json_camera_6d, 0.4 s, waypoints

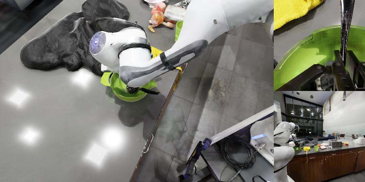R 14 -67 819, 39 22 90, 58 69 -42, 9. Camera 746, -1 -51 -86
{"arm": {"position": [0.014, -0.067, 0.819], "rotation": [0.713, -0.687, -0.139, 0.585, 0.692, -0.423], "gripper": 0.009}}

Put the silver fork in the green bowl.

{"arm": {"position": [0.015, -0.068, 0.817], "rotation": [0.714, -0.686, -0.139, 0.583, 0.693, -0.425], "gripper": 0.000}}
